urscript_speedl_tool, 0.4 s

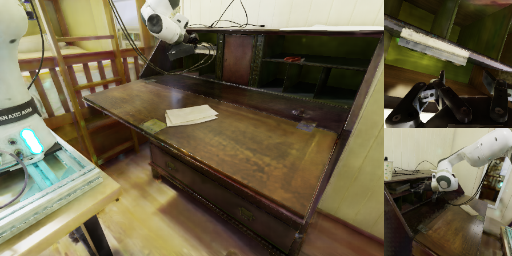R -9 105 1130, 40 30 86, -90 31 31, 66. Camera 285, -1 49 87, 100 2 0

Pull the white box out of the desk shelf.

speedl(in_tool([-0.009, -0.003, 0.086, 0.06, -0.16, 0.00]), a=5)
rq_move(63)
